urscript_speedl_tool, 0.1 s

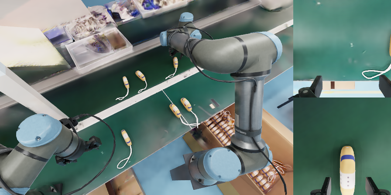R 227 781 806, 0 100 0, 100 0 3, 55. L -245 621 96, 0 100 0, 86 0 51, 88. Camera 822, 0 86 51, 100 0 0

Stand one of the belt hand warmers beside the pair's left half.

speedl(in_tool([0.006, -0.001, 0.066, 0.00, 0.00, 0.00]), a=5) # right
rq_move(94) # right
speedl(in_tool([0.000, 0.000, 0.000, 0.00, 0.00, 0.00]), a=5) # left
rq_move(1) # left
